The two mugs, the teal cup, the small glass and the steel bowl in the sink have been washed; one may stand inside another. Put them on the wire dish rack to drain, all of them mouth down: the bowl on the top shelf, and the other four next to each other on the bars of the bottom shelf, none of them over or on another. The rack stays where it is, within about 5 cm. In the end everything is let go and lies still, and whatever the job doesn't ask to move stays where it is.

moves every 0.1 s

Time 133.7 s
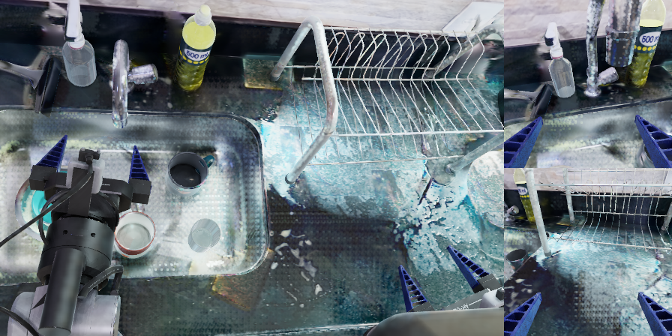C567 R622690290464527589593503537104e649629173 L484691328504527596600503495104e482685198

L494511498495503505500
L489521497489505509500
L480535495482509515500
L477543493477512519500e441481527
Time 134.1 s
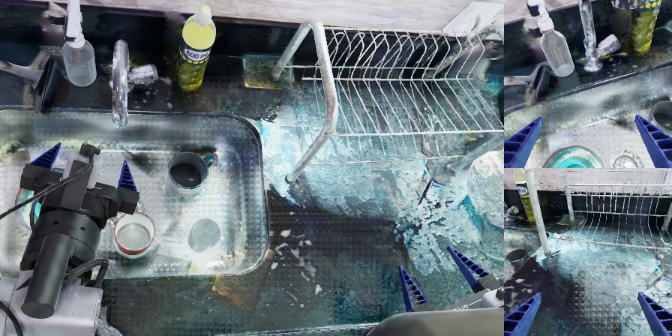C567 R622690290464527589593503537104e649629173 L479702326508548588597516483104e470681202

L472546492474513520500e442476536
L476546492473514518500
L478541493473514516500
L481538494472513513500
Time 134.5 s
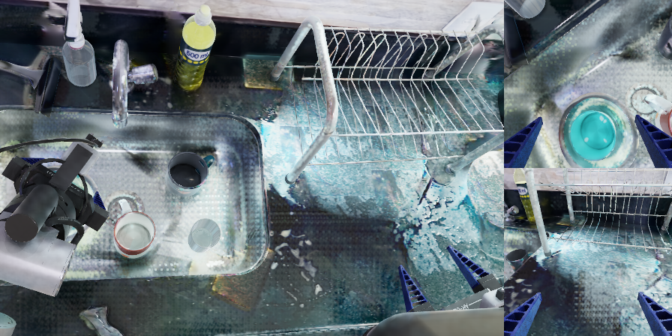C567 R622690290464527589593503537104e649629173 L470721321509581558586524454104e451672220

L483534496471513512500
L484533495469513511500
L486527494471510510500
L488523493473507509500
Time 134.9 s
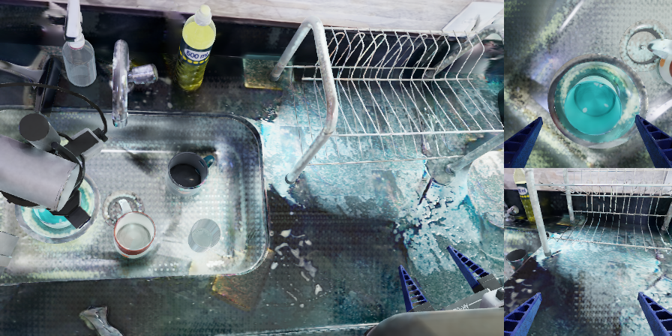C567 R622690290464527589593503537104e649629173 L464734318503598517574510433104e450665243

L493516495480505505500
L495510496486503503500
L497505497492501502500
hold
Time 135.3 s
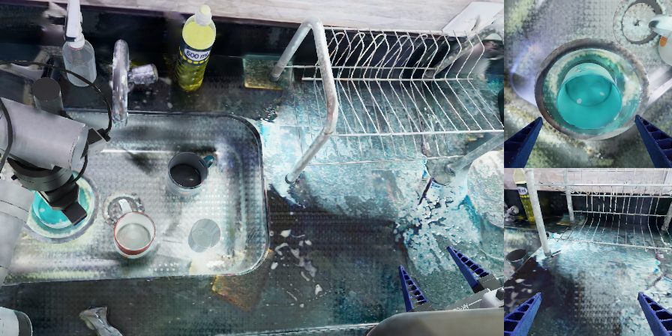C567 R622690290464527589593503537104e649629173 L462737317500600500571500429104e456662255

hold
hold
hold
L501509500500500500489
L500518500500500500489
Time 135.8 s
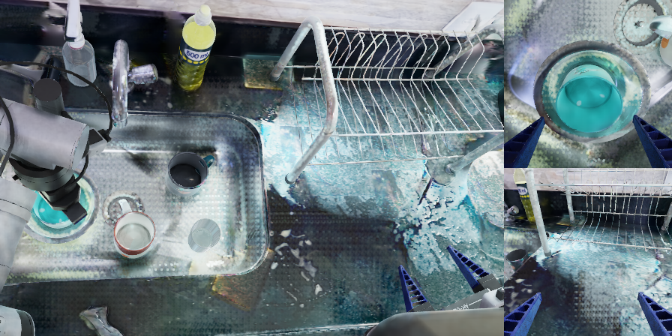C567 R622690290464527589593503537104e649629173 L462740317500600500571500429097e456662255

L499523499500500500494
L499524498
R493501502498499504500 L499521498
R485502503497499509500 L499518498
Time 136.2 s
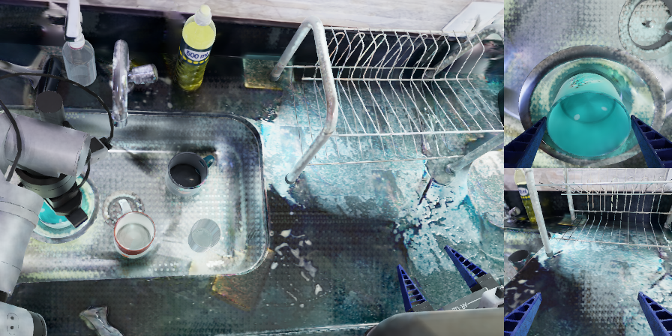C567 R620690291462527589593507537104e651629174 L462748317500600500571500429093e459664256

R474503505495498515500 L498510499500500501495
R466505506493497519500 L499503500500500501495
R460504508491496522500 L500500500500500500479
R458503508490496523500 L500500500500500500481
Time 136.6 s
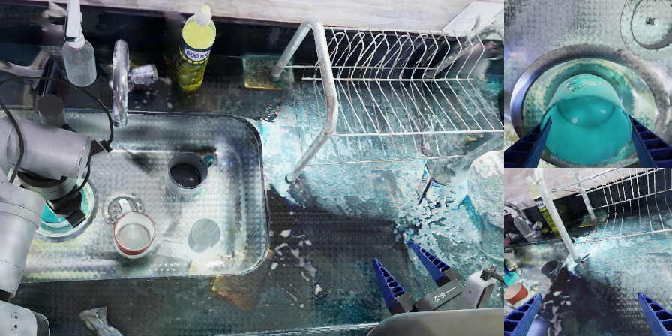C567 R608692293453526585586534537104e656632181 L462750316500600500570500429084e460665256

R456502507490496523500 L500485501500500500487
R456501507489497523500 L500469501500500500487
R457500506488498523500 L508455500505500495487
R456498506488497523500 L517449497508501490490
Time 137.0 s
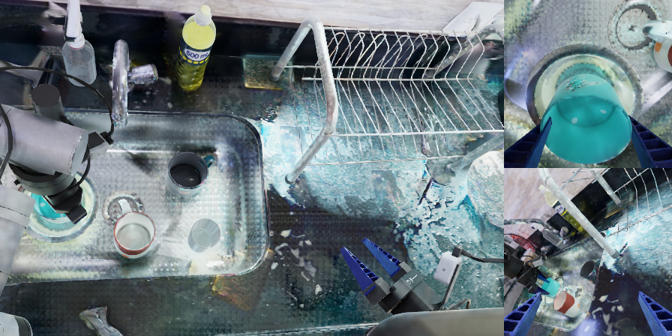C567 R591693295442523578568566531104e662639191 L464739316503600501571499429084e456663254

R456497506487497522500 L531458491514501484490
R457498505486498521500 L543468488519501478490e473507447
R457496505486498521500 L547472484519501477490e481510442
R457495505485498521500 L546471486519499478490
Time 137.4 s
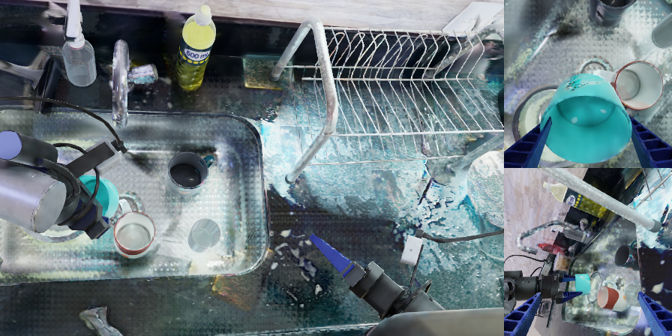C567 R570692297432519571539591512104e663650203 L483723312533590529569497428084e447666231

R458495505485497520500 L553466486520498475490
R458495505485497520500 L557461486521497473490
R460496505485498519500 L557456487520496473490
R461496504484498519500 L557455486519496473490
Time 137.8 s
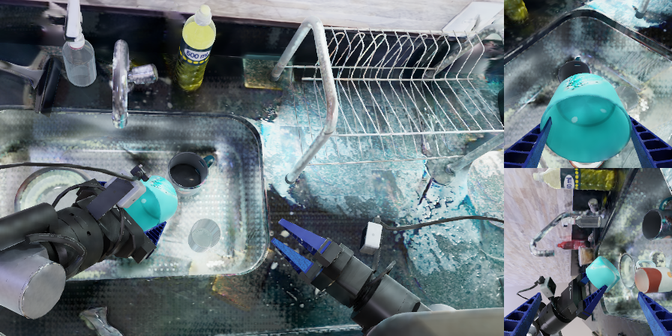C567 R553690298425516565511599489104e659661213 L508706308561558555570493429084e456675208

R467496504486497516500 L551457488517496475490
R472497503489497512500 L545460488514495477490
R480498502492498508500 L534470491510496483490
R485498502493499506500 L525479492507498489490
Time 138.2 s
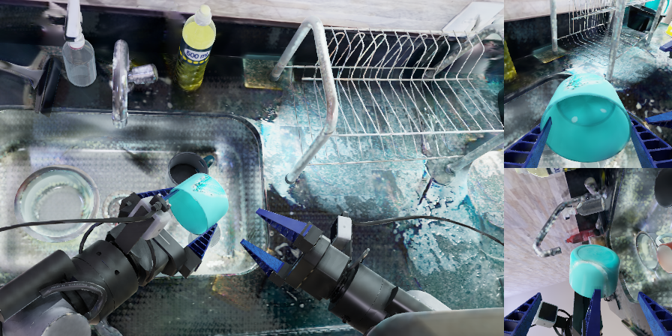C567 R543689298421514560496596473104e655667220 L524691305569527567572487431084e470680194

R492499501496500503500 L512490496504499495490
R497500500 L504497498
hold
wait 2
R495502505500500501500
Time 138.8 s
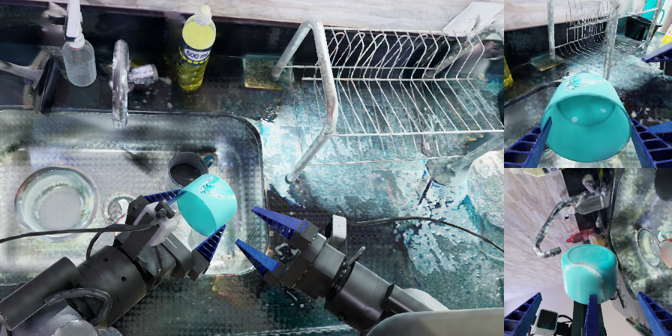C567 R541689299421514560495596471104e653669221 L527690304569524568572487431084e472680192

R490503511
R483503516
R479504519500500501500
R478504519 Le492497500
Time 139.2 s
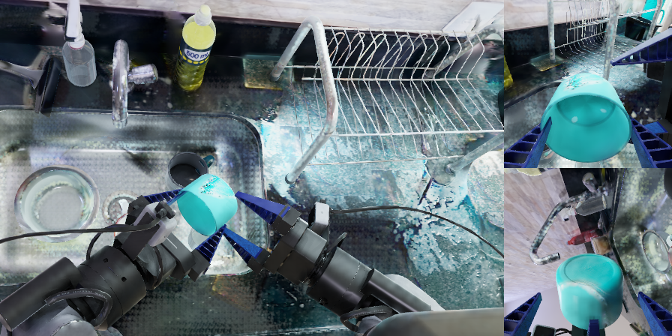C567 R534691305421512560493595471104e646674226 L527690304569523568572487431084e472680192

R479505517 Le491496501
R484503513
R488502510
R494502505500500500485
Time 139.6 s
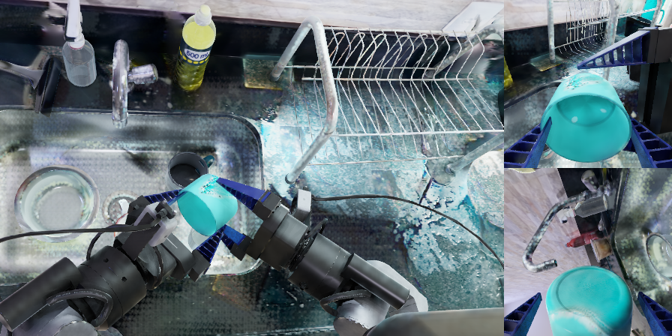C567 R528692310421512560493595471101e640679230 L527690304570524568572487431084e470679192

R498501501500500500485
R499500500500500500473
R499499501500500500481
R500500500500500500489 L499499500500500500521
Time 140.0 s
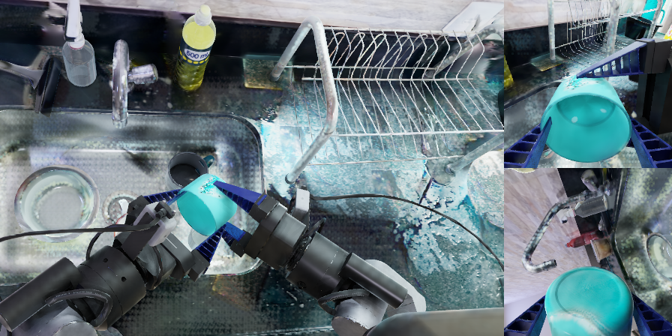C567 R528692310421512560493595471083e639679230 L526690304569524568572487431084e470679192

R500500500500500500489 L499499499500500500521
R500500500500500500489 L490497491500500500514
L480495483e483483481
R512501500504501495490 L473515485488502505488e469482498
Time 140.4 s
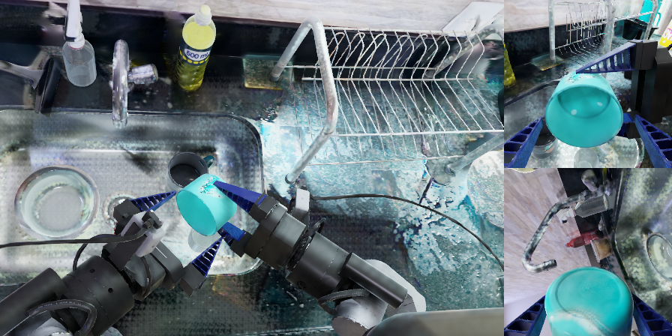C567 R528692310421513560494596472083e640678229 L522689299570526566571484431100e465675190

R524501501509502491490 L472535489477505510488
R542501502515504484490 L478545500473505513488
R553501503519505479490 L485550507471503514494
R559501503520506476490 L493549509472502516500
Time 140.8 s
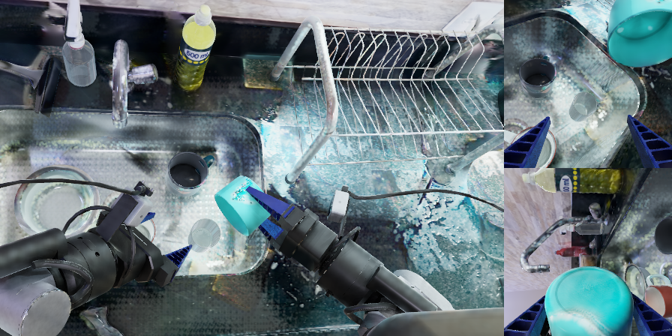C567 R546693312428516568518598496083e648672222 L515708298566561544571467438087e453672207

R560500503520506475490 L496548509472500517500
R561500503518506475490 L504544509474499520500
R561500504517506474490 L508542510476498522500
R561499506517506472490 L521534509480498524500
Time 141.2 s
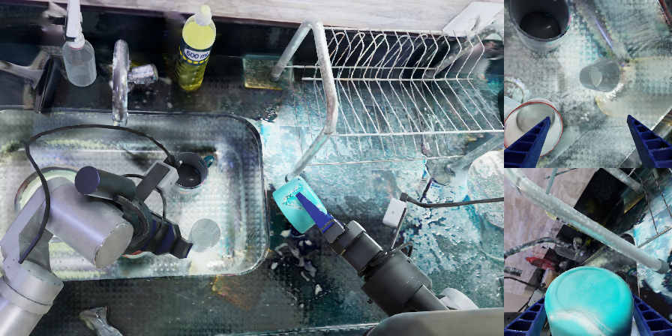C567 R569694314440519577549585517083e655664211 L515725301547586519581466452086e454673233

R562499508516507472490 L529531508483498528500
R563499510515507472490 L537520506490501526500
R563499511514508472490 L537512505494502524500
R564498513513508471490 L529506503497502519500e547482540
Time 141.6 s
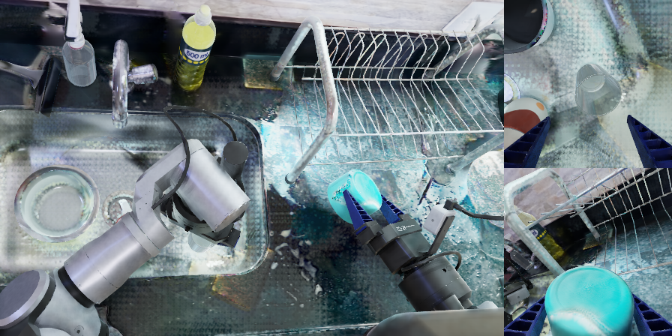C567 R597693320458521589584546529083e656658200 L531735304510600501591492458086e479671260

R565498514512509471490 L522503502499502514500e535480531
R559498514511509474490 L507502503500501508500
R552500513509508478490 L502500501
R539499511507506484490 L497501501
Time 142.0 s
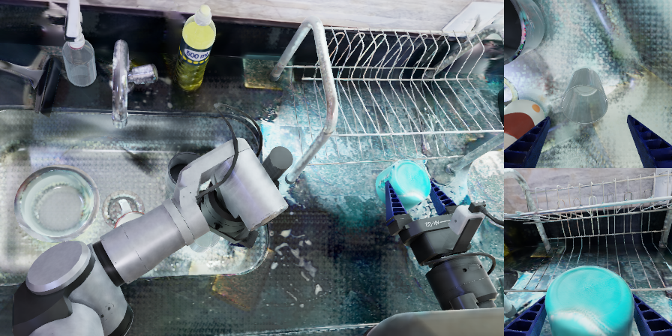C567 R620692326476517595597509523083e653660196 L535736304500600500590499457086e485666267

R528499509505505489490 Le494488510
R513499505502502494490 Le494488510
R504499502 L497499503
hold
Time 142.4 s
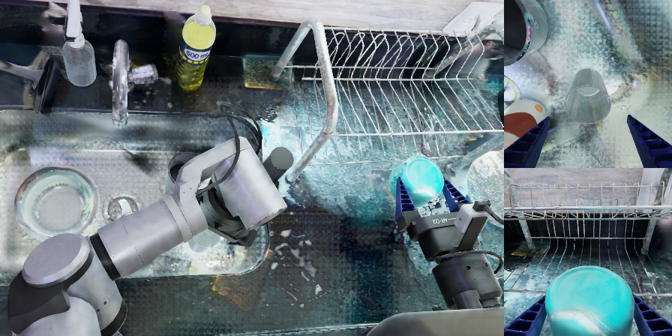C567 R625693328480516597598501520083e651661196 L534735305500600500590500457086e484664269

R500498501 L501501498
R500498501
R500498501
hold
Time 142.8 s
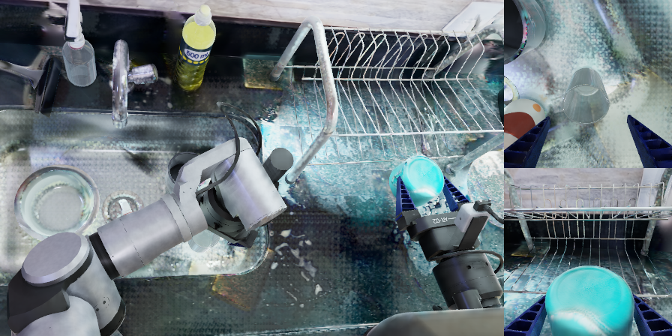C567 R625692328480516597598501520083e651661196 L535736304500600500590500457086e484664269

hold
hold
hold
R500499509501500501490 L499508501
R500498517 L497516501
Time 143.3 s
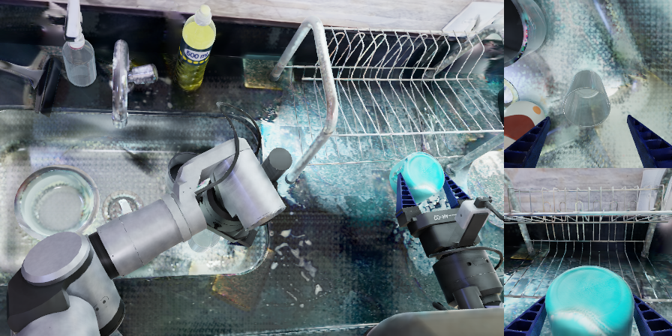C567 R625691331480515597598502520083e652662199 L534737305500600500591500457086e484664269

R501499525502499500490 L497523499
R501500529 L499526498e503502499
R501501531502499500490 L499523497e503500500
R500502531 L497517499
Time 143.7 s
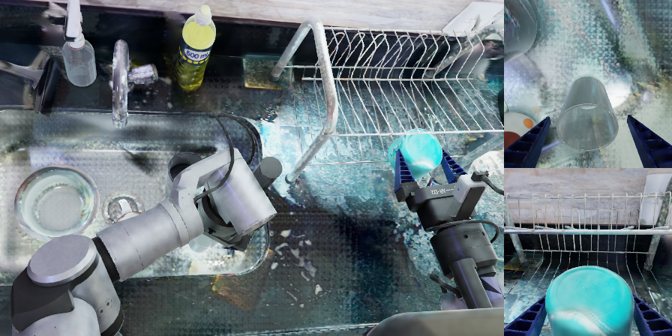C567 R625691343479512597598501522083e653666210 L534747305500600500591500457086e485665268

R500505530 L499509500500500501476
R500506528 L500504499500500501476
R500509523 L501501499500500500469
R501511518 L500501499500500500481
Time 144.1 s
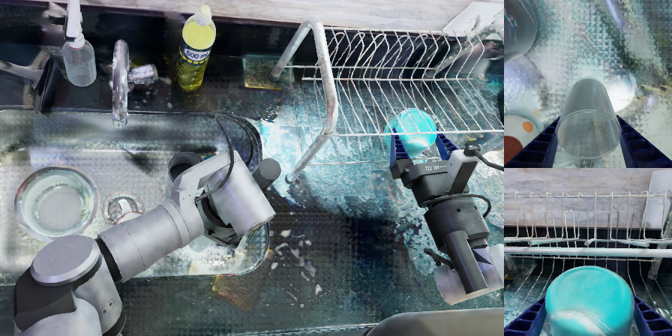C567 R625693353478512597598501522083e653668220 L533748305499600500591501458060e484665268

R500516515 L500486500500500498486
R500520514 L499471501500499496485
R500521508 L497461506506498485485
R500519504 L496459508511497475490
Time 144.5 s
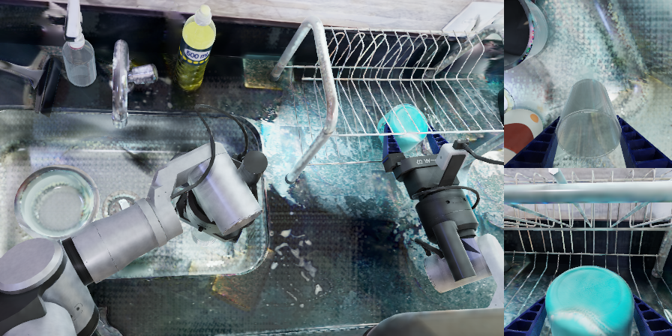C567 R625700358478512597598501522083e650672225 L532736306514599506591489459060e473664264

R499512501500500500514 L492459502513496471490
R499505500500500500512 L495457499516497469490
R501499488500500500508 L494456496519497470490
R504496477 L494455494521497472490
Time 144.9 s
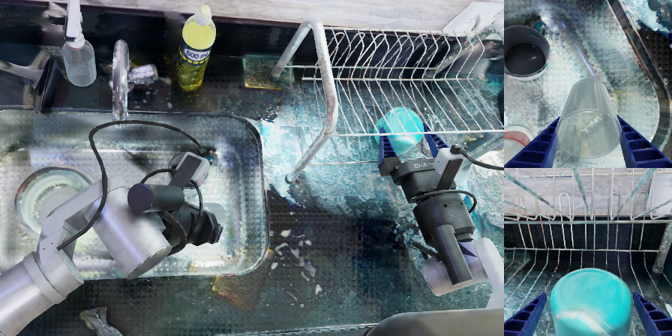C567 R625701355478511597598501522093e649672222 L530718307553579533582463457060e448663240

R498492465498498504500 L494452490524497474490
R491487458497496508500 L493451489525496476490
R473488458494492516496 L493453487523494479490
R457490462491490523500 L493456489521493482490
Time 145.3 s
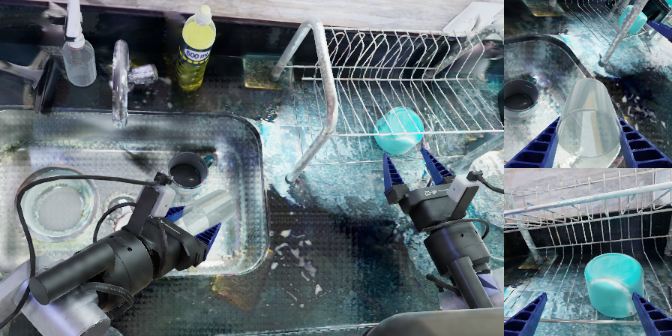C567 R621697341471513595595516527092e655665211 L528700304569545557573456447060e438658214

R446493466489488526495 L495466490516495488490
R442496468487488529500 L496477493511495492490
R442498470486489529500 L498488497506497496490
R442499471485490529500 L500496498
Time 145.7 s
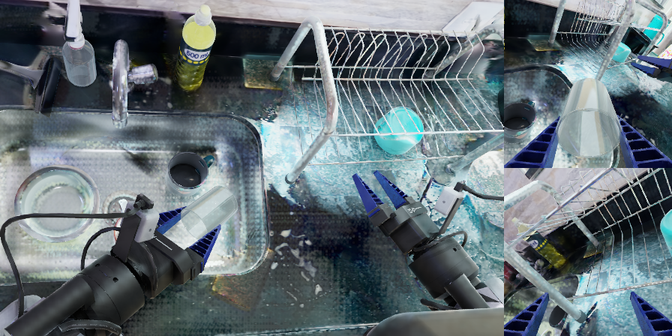C567 R596694326448515584571563532088e661657211 L526690301569526568571457444060e438655203

R443499473484491529500 L500498500
R443499473484491529500
R444499473483491528500
R446499473482492528500
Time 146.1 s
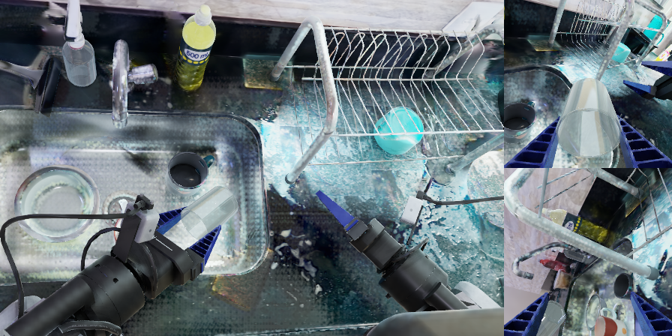C567 R573694314433511574534592517088e662657216 L526690301569525568571457444060e438655203

R446497473481492527500
R446498473480492527500
R452497475481493524500
R457499477482494521500
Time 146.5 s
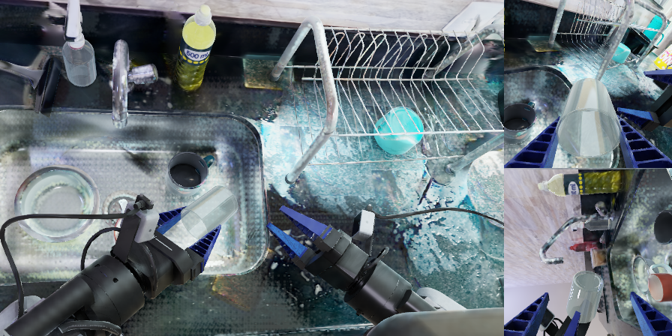C567 R555693304424506565501600492088e659662221 L526690301569525568571457444060e438655203

R468499483487496515500
R477499488491497510500
R489500494495498505500
R496500498
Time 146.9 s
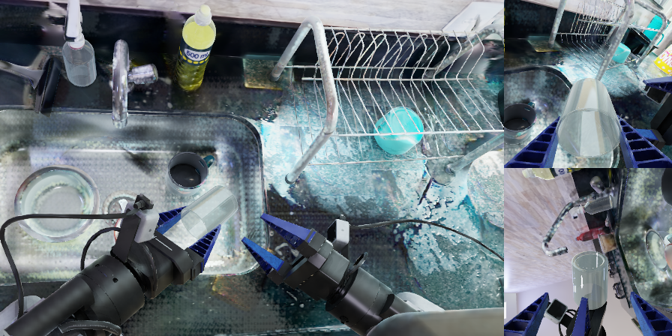C567 R545692299420503560487596477088e656666224 L526690301569525568571458444060e438655203

hold
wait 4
R495502504
R489502509499501501500
R482500515
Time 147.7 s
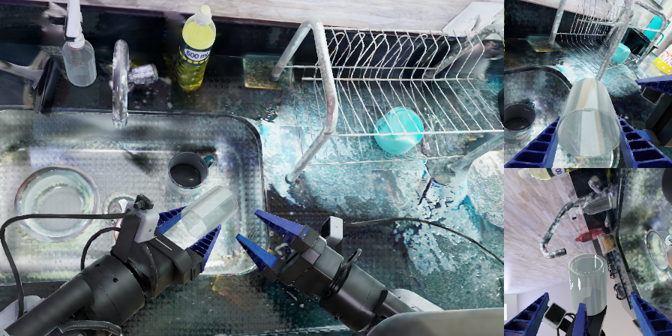C567 R542693301420503561486596476088e653668225 L526690301569525568571458444060e438655203

R479500518
R479500518
R480500517
R484500513
